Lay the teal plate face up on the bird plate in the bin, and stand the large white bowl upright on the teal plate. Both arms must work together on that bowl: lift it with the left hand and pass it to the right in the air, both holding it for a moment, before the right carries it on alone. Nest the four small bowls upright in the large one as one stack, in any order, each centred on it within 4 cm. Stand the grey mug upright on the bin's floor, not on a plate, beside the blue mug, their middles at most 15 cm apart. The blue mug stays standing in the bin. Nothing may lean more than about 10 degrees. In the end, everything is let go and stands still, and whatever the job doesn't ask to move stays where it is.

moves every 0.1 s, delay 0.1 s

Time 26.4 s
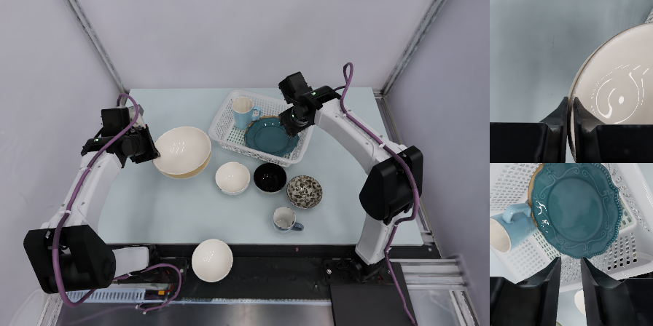C560 R534669384509585552550541423023 L431674362507578562596479516006

R506464464499481478500 L541447503510494498494
R510470468499484479500 L534452508511493498494
R510470471500484480500 L534456514511492497494
R509468472501484480500 L536460520512493497494
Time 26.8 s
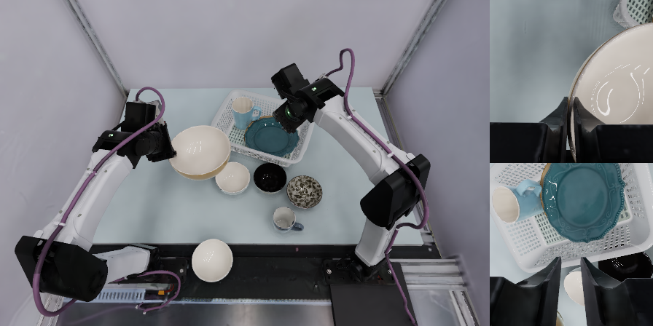C560 R530657379508581558566539436023 L446666358507579560597480515006

R509468473502485481500 L537463525512493497494
R508467472503485481500 L540467530512493496494
R509466473503485481500 L540467532512493495494
R509468474503485481500 L539466534513493495494
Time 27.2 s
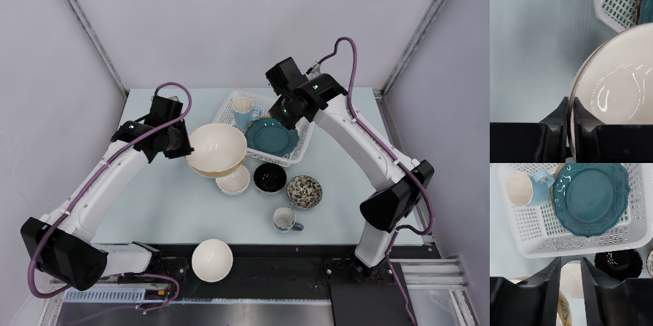C560 R526647375506576564578537449023 L458664359505581559597483515006

R511473477502488482500 L538466535514494494494
R513482478500490483500 L535465534515494494494
R515489480498493484500 L530466532515494493494
R515493482498494485500 L526466530515494493494
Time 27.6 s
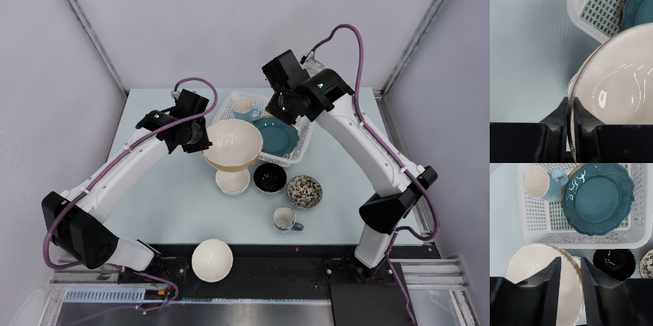C560 R523638373503571570586534462023 L469665363503581559597484516006

R515497484497496487500 L521466528514495493494
R515502486496497488500 L518465527514495493494
R515504487496499489500 L516464527514496493494
R515504488496499489500 L515464525515496493494
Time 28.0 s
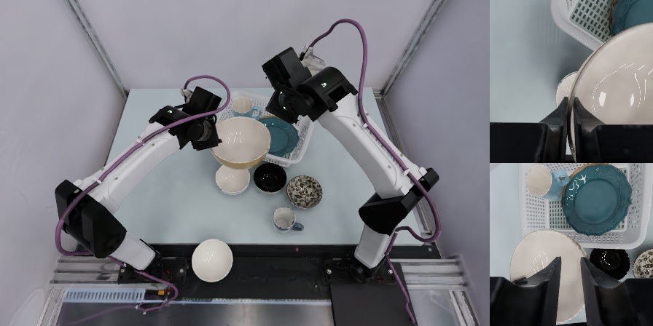C560 R524635371502570571588532466023 L474665366503581558597484517006

R514505488496500490500 L515465524514496494494
R514505488496500490500 L515465524514496494494
R512505489496500491500 L516465525514497493494
R511506491496500493500 L514465525515497493494
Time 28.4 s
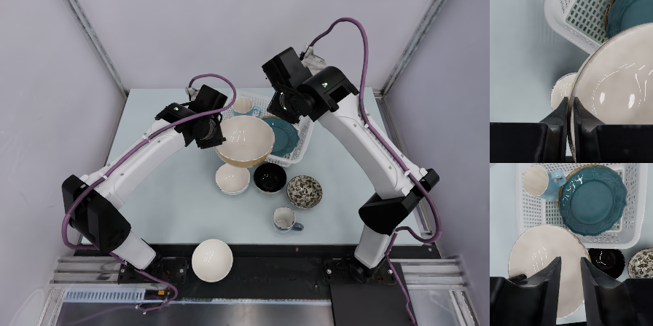C560 R525635370504570571590529466023 L477665367502581558597485518006

R508506494497500495500 L511465523515497493494
R505506496497500497500 L509464522515497493494
R502505498 L508464522515496492494
R501504499 L508464522515496492494
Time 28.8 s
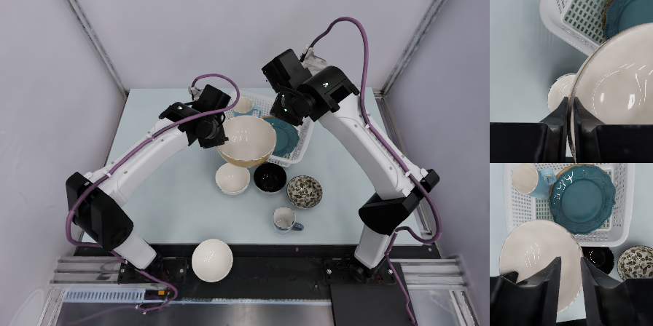C560 R527635368508571570591523466023 L478665367502581558597485518006

R499503501 L508466521514497493494
R499502501 L507472518512498494494
R499502501 L506480514510499495494
R499502501 L505488509507499496494
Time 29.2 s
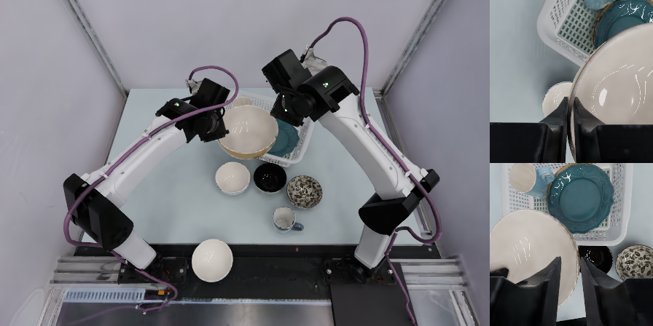C560 R527635368508572569591523466023 L479659371503576565596481519006

R499502501 L503492505504500497494
R499502501 L502495502503500498494
R499502501 L501496500
R499502501 L500497499
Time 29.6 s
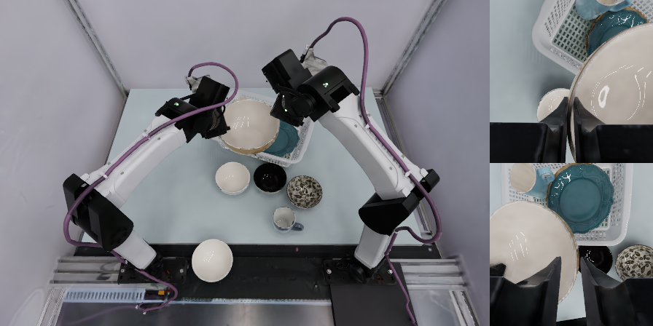C560 R527635368508572569591523466023 L480657373504573568596478518006

R499502501 L499498498
R498502501 L499499498
R498502500 L499501498
R498502500 L499503498
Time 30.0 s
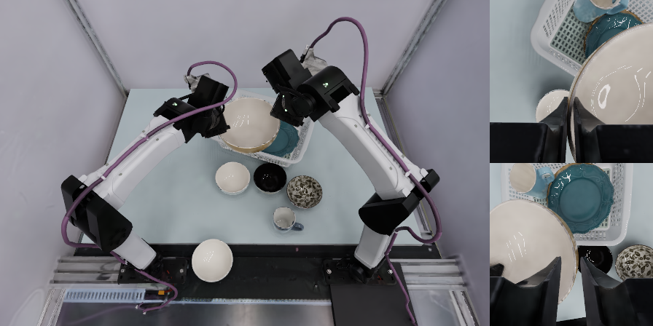C560 R527635368508572569591523466023 L480656373505572569596476518006

R498502500 L500505499
L500505499
L500504499
L500503499
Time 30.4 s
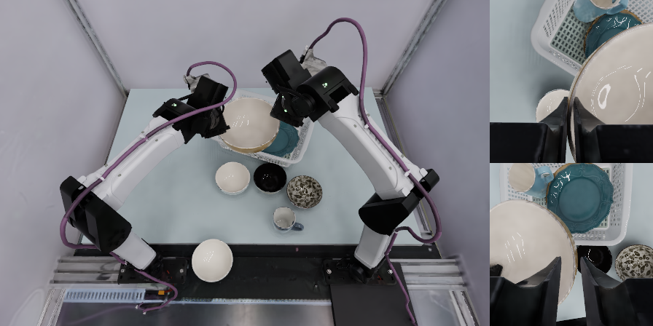C560 R527636368508572569591522466023 L480656373505572569596476518006

L500503500
L500503500
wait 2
R498510501502500497514
R495520502503500495513
R495525502504500495510
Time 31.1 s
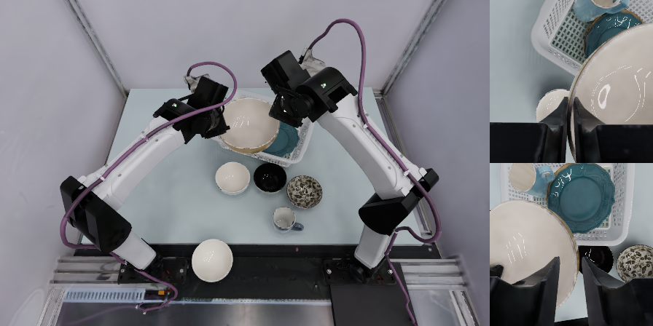C560 R527639368509573568591521466031 L480656373505572569596477518006

R496515502507501497500
R499496503509501500500
R501489504510502502500
R502489503509502502500
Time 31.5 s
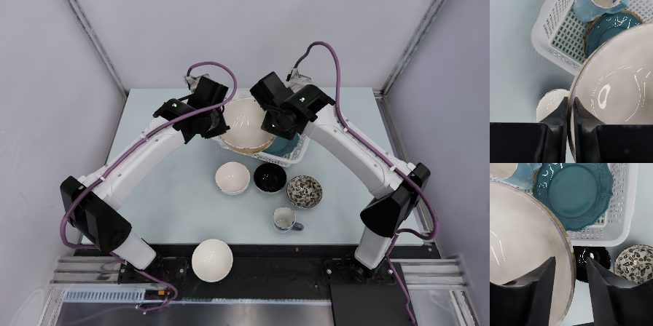C560 R524650369512574566593515466035 L480656373505572569596477518006

R503496501507502501500
R503495501506501501500
R502493501506501501500
R502491501506501501500
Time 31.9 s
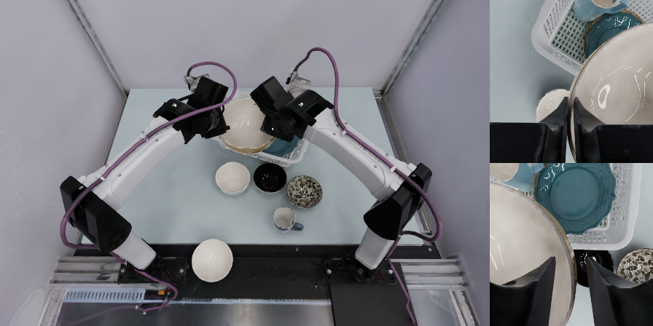C560 R524653369512573568593516466035 L480656373505572569596477518006

R503491500506501501500
R503493500506501501500
R503494499505501500500
R503491499505501500500
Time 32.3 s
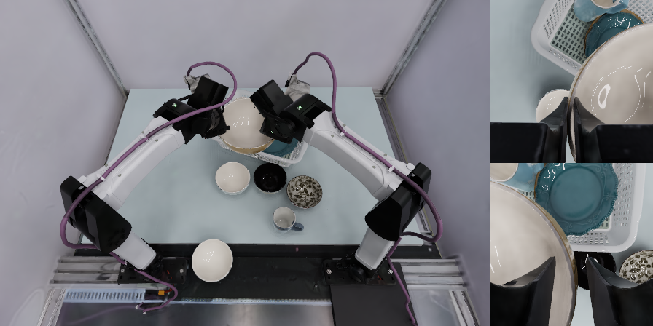C560 R524656370511572568593517466035 L480656373505572569596477518006

R503487499505501500500
R504486499505501500500
R504487498505501500500
R504487498505501500500
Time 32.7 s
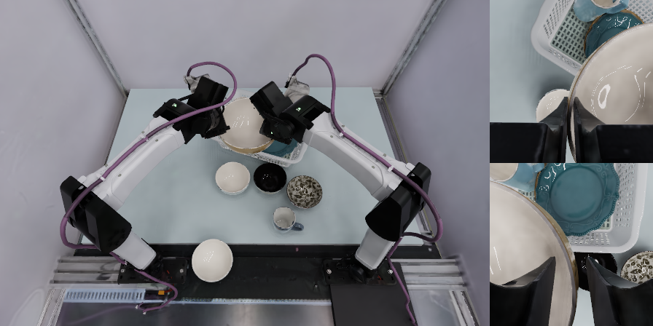C560 R524656370511572568592518466035 L480656373505572569596477518006

R505487498505501500500
R504486498504501500500
R504489499503501500500
R502495500
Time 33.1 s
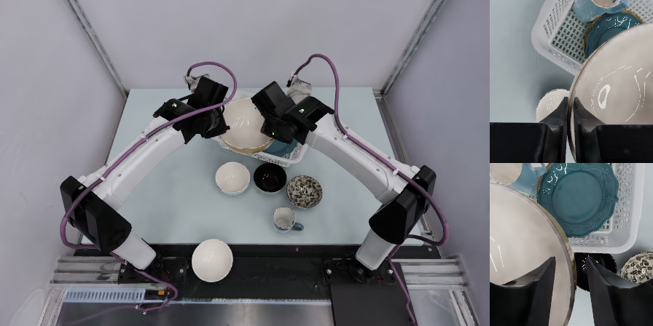C560 R524654369511570571592519466035 L480656373505572569596477518006

hold
hold
hold
hold
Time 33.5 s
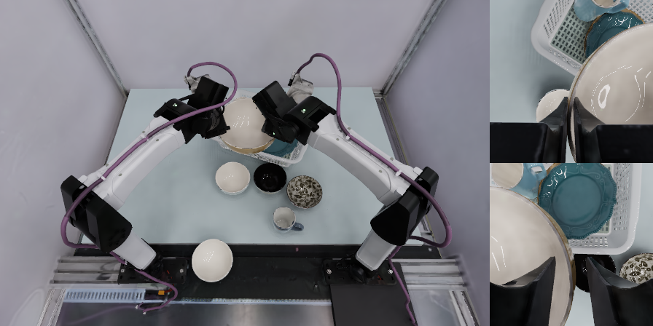C560 R525653369512569572592519466035 L480656373505573569596477518006

hold
R499501500499500500465
R499501501499500500465
R499501501500500500476
R498499501
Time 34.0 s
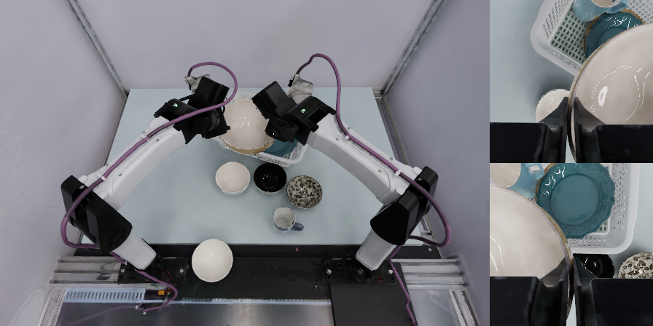C560 R525653369513569571592518466005 L481656373505572569596477518007

R497498502
R497498502
R497498502
R497498502
R497498502
R497498502
R497498502
R497498502
R497498502
R498498502
R498498502
R498498502
R498498502
R498498502
R498498502
R498498501
R498498501
R498498501
R498498501
R498498501
R498498501
R498498501 L500500499499500500517
R498498501 L500500499499500500517
R498498501 L500500499499500500515
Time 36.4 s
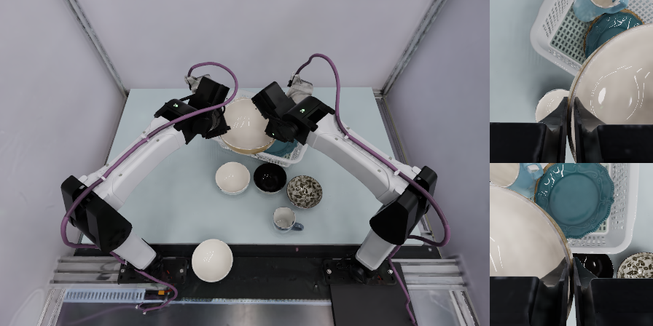C560 R525654369513570571593517466005 L481656373506572570595475518014

R498496501 L496506496497500503500
R499496501 L496507495497501503500
R499496501 L495507495497501503500
R499496501 L496507495497501503500
R499496501 L494496493497501503500
R499496501 L493485491497501503500
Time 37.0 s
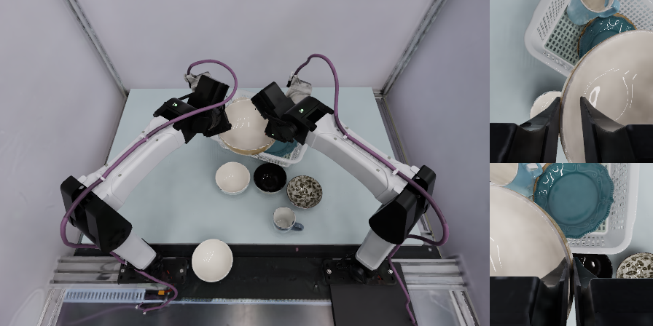C560 R525654369513570570593516466005 L482654374507571570595473518023

R499496501 L492475488498500503500
R500496501 L493470487498500502500
R501496501 L496469482497500502500
R502497500 L497467478496500502500
